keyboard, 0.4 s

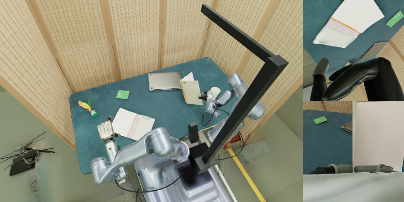R 358 1036 835, -74 43 51, 61 12 78, 2, tips -6 100 103, -29 110 140, -33 74 91, -46 79 77, -59 77 63. L -224 963 531, 38 71 59, -46 -41 79, 96, tips 8 79 128, 13 165 131, 34 86 85, 42 90 61, 54 91 47. Camera 1172, 0 80 61, 100 -1 0

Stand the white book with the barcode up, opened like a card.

R> d15 f24 s3 i11 q1 j10 x2
